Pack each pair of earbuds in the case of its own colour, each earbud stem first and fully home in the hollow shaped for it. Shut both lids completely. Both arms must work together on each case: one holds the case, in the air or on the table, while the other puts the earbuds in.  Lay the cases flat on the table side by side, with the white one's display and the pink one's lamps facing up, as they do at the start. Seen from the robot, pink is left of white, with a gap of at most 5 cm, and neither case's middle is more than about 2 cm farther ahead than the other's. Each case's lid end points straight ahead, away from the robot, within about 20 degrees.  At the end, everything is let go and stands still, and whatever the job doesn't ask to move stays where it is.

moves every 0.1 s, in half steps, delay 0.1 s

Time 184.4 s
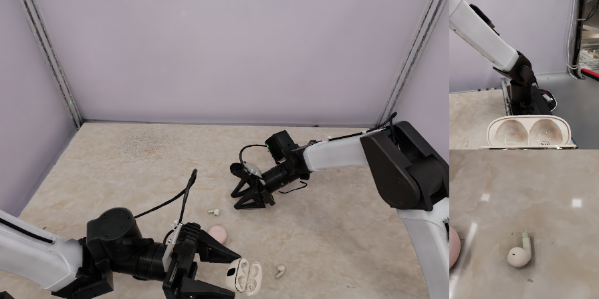C541 R506656373416552481484509598036 L505611301598495479479499402053

R499490499
R499492501
R500496503
R502496504
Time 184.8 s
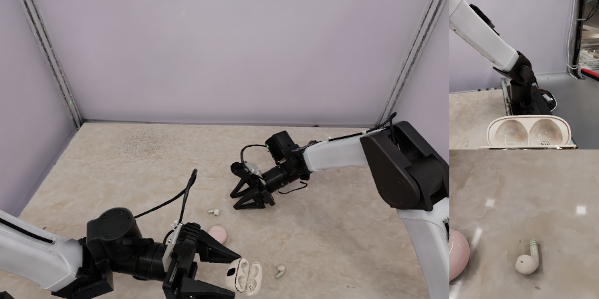C541 R505655372415549479482510598036 L505611301598495479479499402053

R502496504
R502496504
R502496504
R502496504
R502496504
R500496503
R500496503
R500496503
R500496503
R500498503
R500496503
R500498503
R490506502503504497500
R479516502504506496500
R459526497503506494500
R443536488501506496500
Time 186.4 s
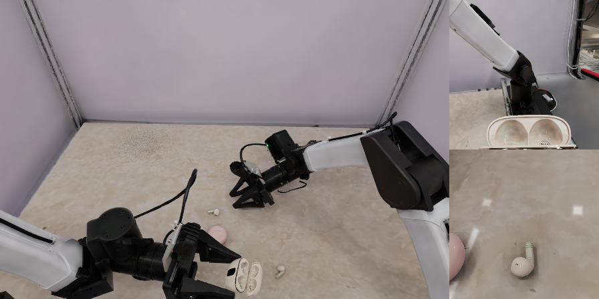C541 R504654373415549481483507598035 L505611301598495479479499402053

R440536488
R446538493499504499500
R464548494494504497500
R479558494491504497500
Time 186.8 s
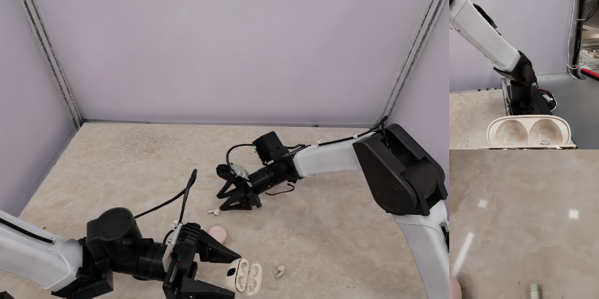C541 R496653371415549482482504598035 L505611301598495479479499402053

R487562496490504496500
R490560496493504496500
R494556495493502496500
R497552494493502496500
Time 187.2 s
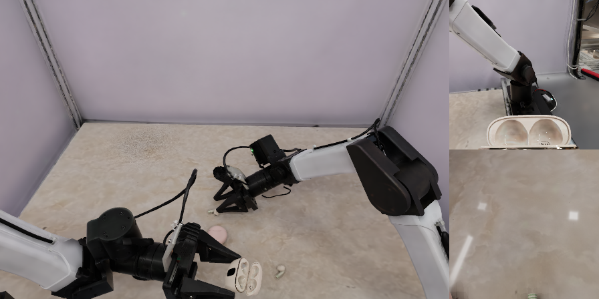C541 R494655371414548483483505598035 L505611301598495479479499402053

R498550493491502495500
R500550492491502495500
R500552492490502493500
R500552492490502493500
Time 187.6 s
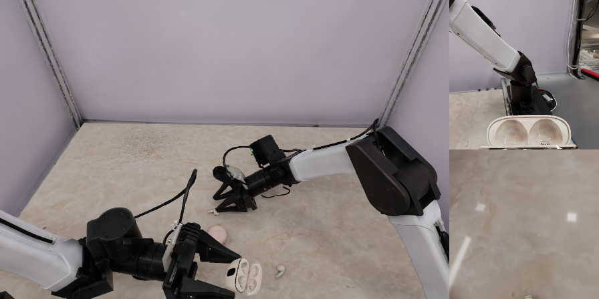C541 R494656371414548483483504598035 L505611301598495479479499402053

R501548490490502493500
R500530492494500495500
R499508499
hold
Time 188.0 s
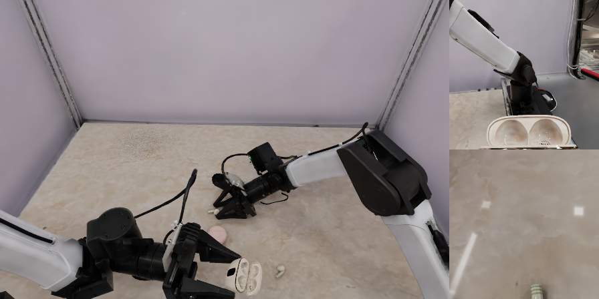C541 R494662370415549481483509598035 L505611301598495479479499402053

hold
R500500500501500499495
R500500500501500499495
R500500500500500500492
R500498500500500500492
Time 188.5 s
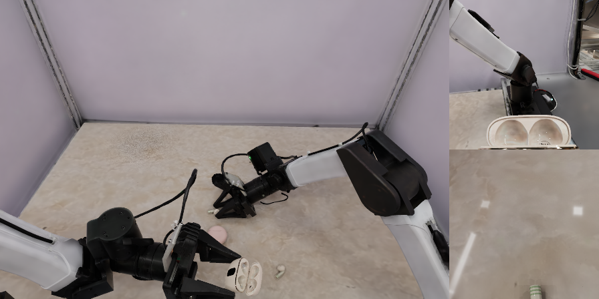C541 R494662370415549482484508598030 L505611301598495479479499402053

R501498499500500500492
R501498499500500500492
R501498499500500500492
R501498499499500499492
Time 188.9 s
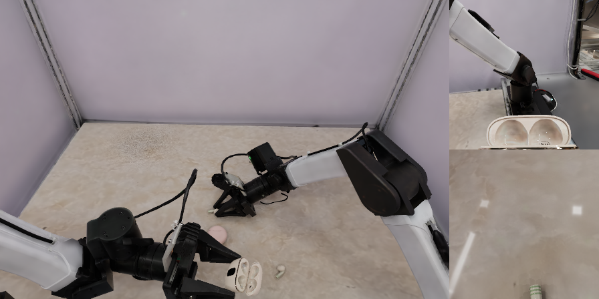C541 R494662370415550482484508598019 L505611301598495479479499402053

R501498499500500500495
R501498499500500500495
R501498499500500500495
R501498499500500500506
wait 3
R503476497 L505480527504494487490
R504452496499500499500 L510460556508486474490
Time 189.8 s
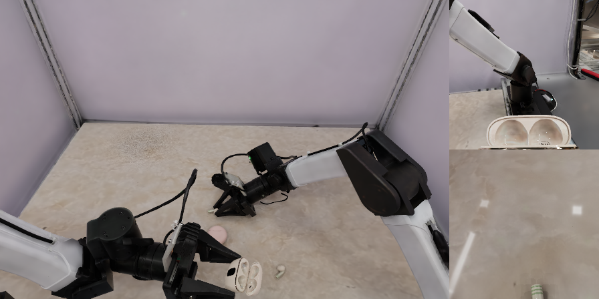C541 R494662370415550482484508598017 L505611301598495479479499402053

R501418493496502493500 L517492590506480479490
R496384493497504489500 L519540614502474489490
R487348482495510476500 L512596618496474504490
R481326474492514465500 L505624614493474513490
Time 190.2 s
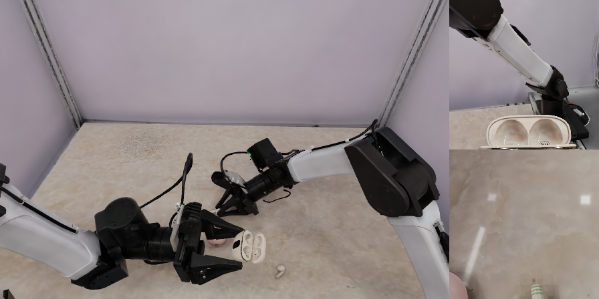C541 R494654367419555480486515598017 L508614317599489491491503400053

R500320448489520454500 L497600591493480510490
R527330424484522444500 L495572569495484506490
R569364400482526434500 L497530530499492501490
R596386392482528428500 L502508504500498497490
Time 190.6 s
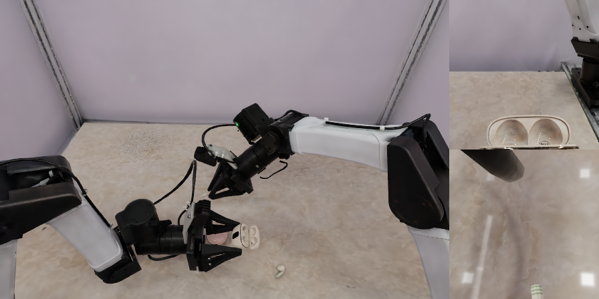C541 R492628358431570483495519598017 L508628330600495501501499400053

R623414387485530425500 L503504491
R637430384489530424500 L504506490500502500490
R634448396498528429500 L503510491
R623458407507526435500 L501512493
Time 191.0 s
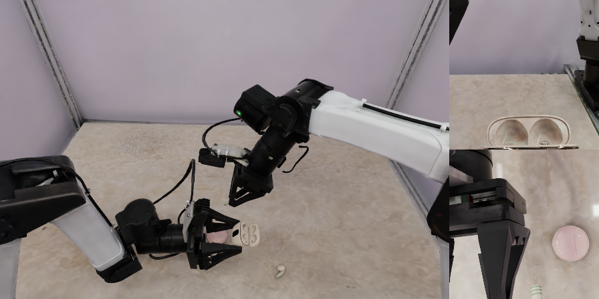C541 R506618342454587483510524596017 L508627329600494501501499400053

R583490441507520452500 L500512494
R548520466503516465500 L501512496
R522530491499512477500 L501512496
R509524503500508486500 L501512496
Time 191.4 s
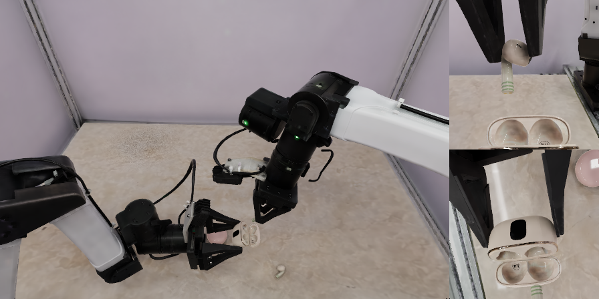C541 R517614330473596487521519596017 L508627329600494500500499400053

R499512504501504493500 L500512497
R496512502 L500512497
R494510503 L499512499
R495510506 L499508499
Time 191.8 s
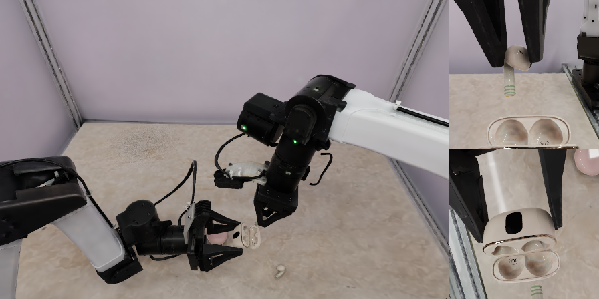C541 R517615329476596488523518596017 L509628329600495500500499400053

R496510507
R496510507
R496510507
R496510507
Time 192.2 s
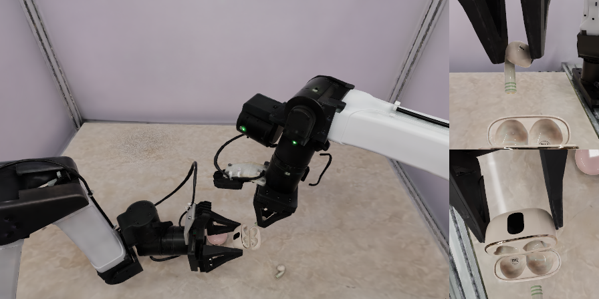C541 R517616330477597488523518596017 L509628329600495500500499400053

R496504507
R496498504
R497496503
R497494503
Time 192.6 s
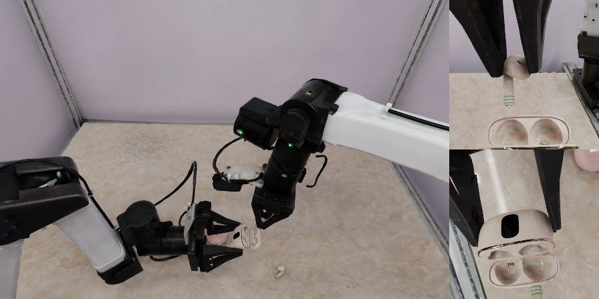C541 R517617330478597487524518595017 L508628329600495500500499400053

R497494503
R497494503
R497494503
R497494503
R497494503
R497494503
R497494503
hold
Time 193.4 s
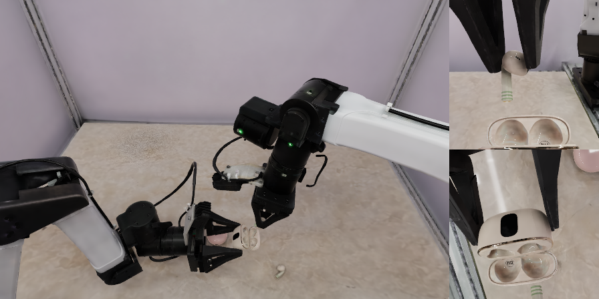C541 R517617330478597488524517595017 L508628329600495500500499400053

hold
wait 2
R494508500
R490516499
R486524498500500503500
